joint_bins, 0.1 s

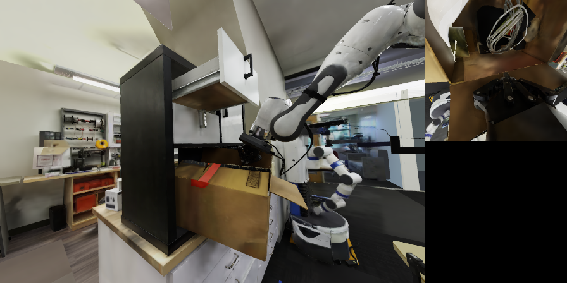R joints 12 4 -24 -129 -14 168 82, 653 -132 278, 54 -19 -82, 84 21 51, 0. Camera 380 524 370, 57 -82 5, -82 -57 -5

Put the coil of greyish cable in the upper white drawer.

127 123 128 125 138 120 116 45
